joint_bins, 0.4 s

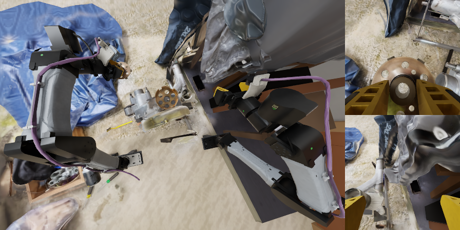R joints 23 53 65 -47 19 11, 275 -251 508, 84 1 -54, 2 -100 1, 93. L joints -2 121 113 -56 34 50, 496 201 381, 35 -57 -74, -86 -51 -1, 31. Camera 178 33 855, 8 -10 -99, -18 -98 9

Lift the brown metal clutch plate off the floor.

128 128 128 128 128 128 255 124 99 129 105 121 118 0
